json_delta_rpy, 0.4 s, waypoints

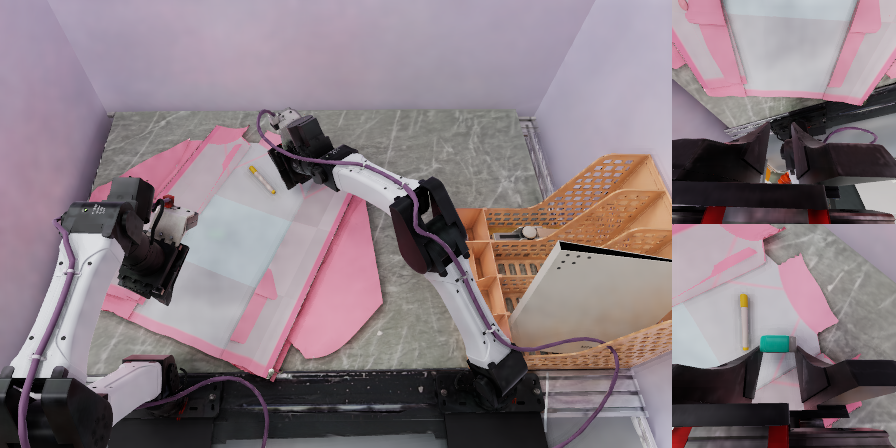R 508 82 52, 61 46 -64, 61 -79 3, 51. L 153 304 155, 14 -6 -99, -34 -94 1, 34. Camera -177 8 937, 52 -3 -86, -2 -100 2

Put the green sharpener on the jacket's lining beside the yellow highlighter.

{"right": {"position": {"x": 11.3, "y": 3.5, "z": -0.9}, "rotation": {"roll": 3.5, "pitch": -1.6, "yaw": -1.1}, "grip": 0.30}, "left": {"position": {"x": -0.1, "y": 0.1, "z": -0.2}, "rotation": {"roll": 0.0, "pitch": 0.1, "yaw": 0.0}}}
